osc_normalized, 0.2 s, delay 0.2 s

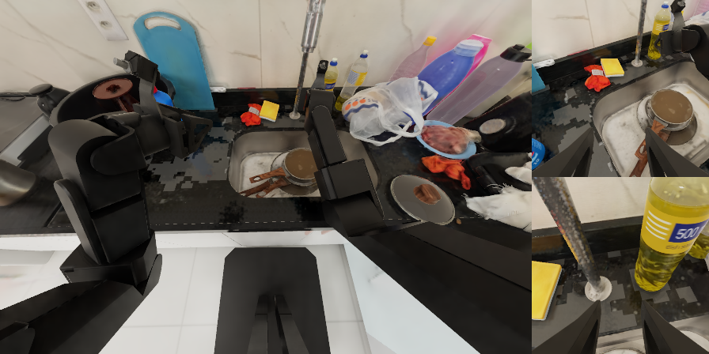R 744 -149 130, 84 -14 -53, -18 -98 -2, 34. L 481 165 260, 80 -45 -40, -49 -87 -1, 45. Base. Camera 217 23 477, 50 0 -87, -1 -100 -1

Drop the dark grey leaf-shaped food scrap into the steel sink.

[0.067, 0.112, -0.089, 0.012, 0.019, -0.026, 0.39, 0.000, 0.000, 0.000, 0.000, 0.000, 0.000, 0.09, 0.000, 0.000, 0.000]
